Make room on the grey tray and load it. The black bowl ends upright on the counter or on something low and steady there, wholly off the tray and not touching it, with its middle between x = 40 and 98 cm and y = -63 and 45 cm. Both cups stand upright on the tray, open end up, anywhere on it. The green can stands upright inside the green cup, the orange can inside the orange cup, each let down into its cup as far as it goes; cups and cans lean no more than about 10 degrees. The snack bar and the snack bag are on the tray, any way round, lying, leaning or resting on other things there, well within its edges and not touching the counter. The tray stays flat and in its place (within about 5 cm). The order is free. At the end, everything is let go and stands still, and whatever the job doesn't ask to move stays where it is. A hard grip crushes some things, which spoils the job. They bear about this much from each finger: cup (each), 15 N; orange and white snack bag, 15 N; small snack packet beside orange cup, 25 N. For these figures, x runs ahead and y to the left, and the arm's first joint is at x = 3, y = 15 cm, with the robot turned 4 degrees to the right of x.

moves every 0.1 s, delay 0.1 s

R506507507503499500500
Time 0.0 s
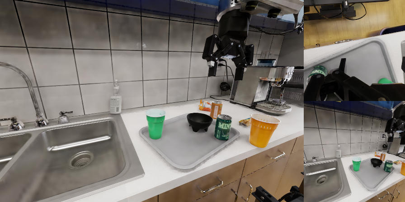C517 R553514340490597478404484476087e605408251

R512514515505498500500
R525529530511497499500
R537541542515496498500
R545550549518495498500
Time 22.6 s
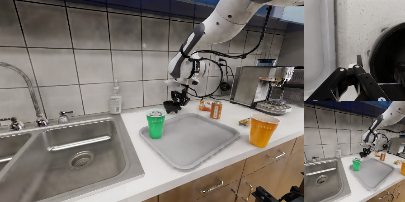C517 R541573445488598517440479577041e576456332

R500498498
R500499498
R500499497
R500499497
R500499497
R500499497
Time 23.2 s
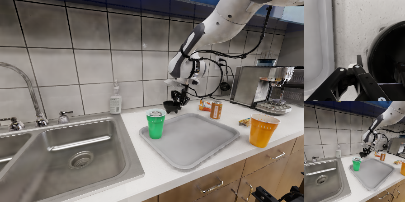C517 R541572445487598517441479578041e576456332

R500499497
R500499497
R501499497
R502487496
R504476494
R510458492500497499500
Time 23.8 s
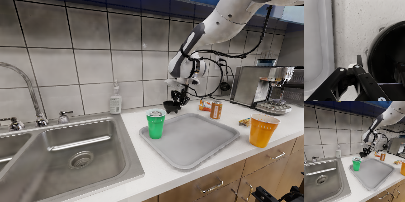C517 R541571445487598518441478578041e576454331

R517445490500496498500
R535453496500489495500
R552465501500482492500
R570483511502475489540
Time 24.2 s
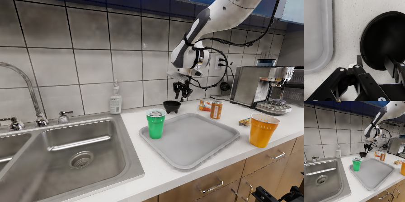C517 R547556447488597520435476573041e579448328

R582497519503471487540
R587504524503469486540
R586506528504467486531
R580506532504467487521
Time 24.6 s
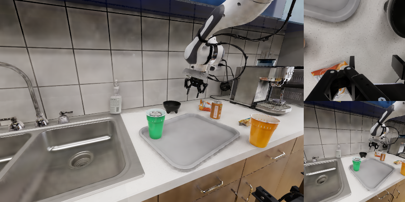C517 R574554453494597522416483551070e588446329

R574506537505467488513
R559507536505472490500
R545507532504478492500
R524507525503485494500
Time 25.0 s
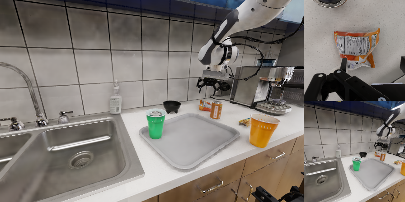C517 R595555459497597525404490525083e596448332

R509506519502491496500
R501505515501494497500
R499504512501496498500
R501503511501497498500
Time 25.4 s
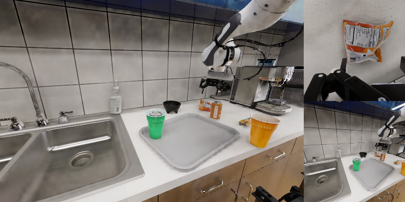C517 R597555461497597526402492520083e598451334

R502503510501497498500
R503503509
R503502507
R502501505
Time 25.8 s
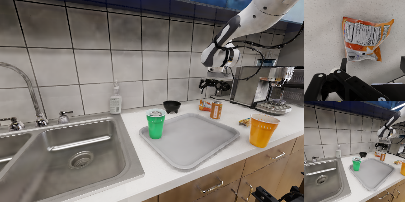C517 R597556463498596527402493517083e598453335

R501499502
hold
R498498498
R498499497
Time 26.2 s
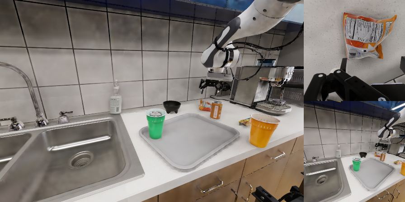C517 R597556465498596527402493517083e599454335

R499499497
R500500497
R500499497
R500499497
R500499498
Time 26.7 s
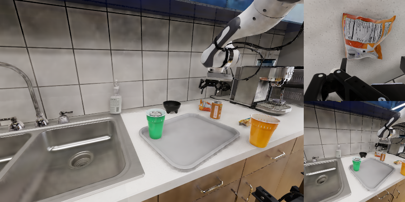C517 R597556465498596527402493517083e599454335

R500499498
R502509502
R503519505
R504534510500501500500
R506546516
R507552520501502500500
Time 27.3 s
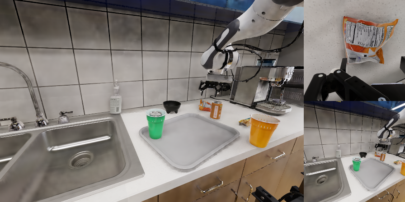C517 R597562464498597525402493517083e599458337

R507554524
R505545523502502500500
R503535521503502500500
R502521518503502500500
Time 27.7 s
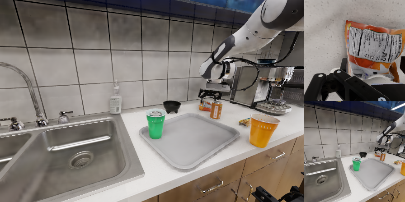C517 R599576467498597524402494518083e599469341

R502510514503502500500
R502503512503502500500
R502501509
R502502507502502500466
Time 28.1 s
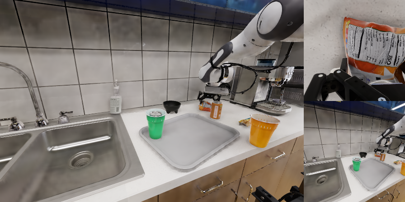C517 R599578469498597525402494518083e599473342

R502503506501502500466
R502504504501502500469
R501504503501501500479
R500502502501501500489
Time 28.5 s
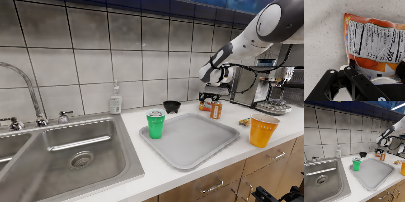C517 R600578470499597526402494519052e599474342

hold
R499489500
R499476500
R498464500
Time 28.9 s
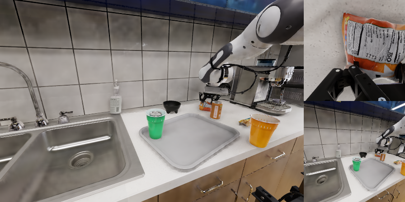C517 R600578471499596527402494519050e599474342

R498454498
R498461495
R498473490
R499485488497500501500
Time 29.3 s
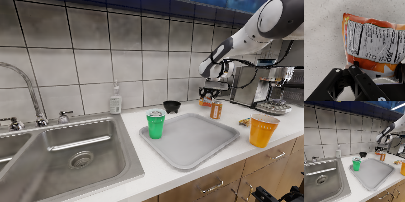C517 R599568474499596529402493519050e599472341

R499493487496500501500
R499496486496500501500
R499495487497500501500
R499495488
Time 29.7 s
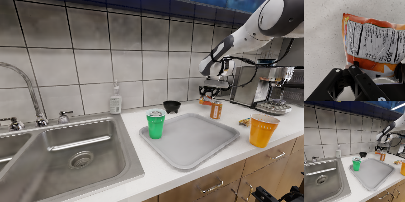C517 R599567473499596528402493519050e599470341

R499497489
R500500490
R500502493
R500503496
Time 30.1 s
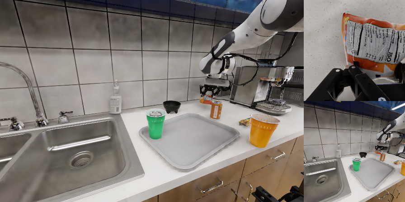C517 R599565471499596526402493520050e599467340

R499503499
R499502502
R499500503
R500500504
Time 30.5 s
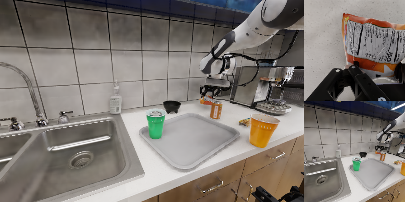C517 R599566470498597525402493520050e599466340

R500500504
R501500504
R501500504
R500500504
R500500504
R500500504
R488500498
R476501491501502500500
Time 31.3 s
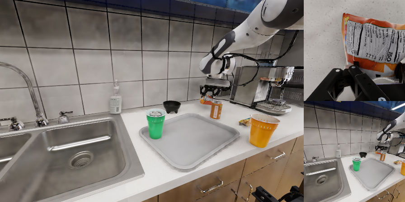C517 R599566470498597526402493519050e598466340

R452503477501504500500
R434505462500506500500
R426504444499508499500
R427503431499510499500
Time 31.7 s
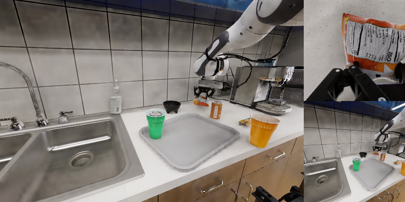C517 R581568466498596528403492521050e591461337

R442502416499512499500
R457501404499513499500
R471497395499513499500
R479493389499513499500
